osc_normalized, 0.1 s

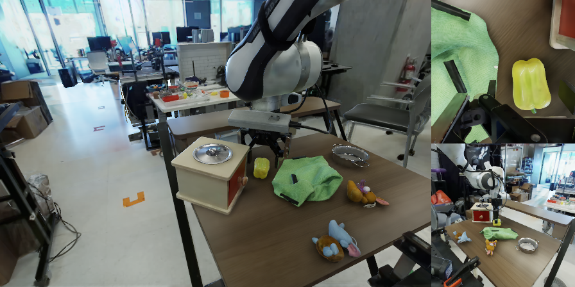R 692 156 40, -3 -3 -100, 73 68 -4, 74. Camera 261 454 370, 84 -30 -46, -36 -93 -3

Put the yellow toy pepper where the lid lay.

[-0.004, 0.001, -0.005, 0.000, 0.000, 0.000, -0.67]
